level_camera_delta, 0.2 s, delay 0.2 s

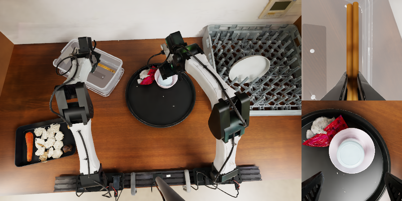R 94 747 440, -13 95 30, 92 0 39, 87. L -312 859 562, -18 84 51, 42 -40 81, 14. Camera 897, 0 93 36, 100 0 0

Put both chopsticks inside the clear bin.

R498529502496500499501 L500500500500500500512
